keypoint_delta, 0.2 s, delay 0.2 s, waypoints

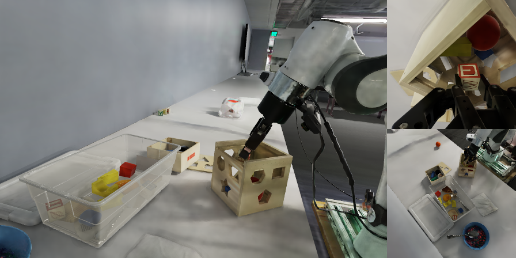R 156 228 591, -35 92 20, -39 5 -92, 30. Camera 357, 2 29 96, 100 -8 0

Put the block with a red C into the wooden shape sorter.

R487537506490503471512500526
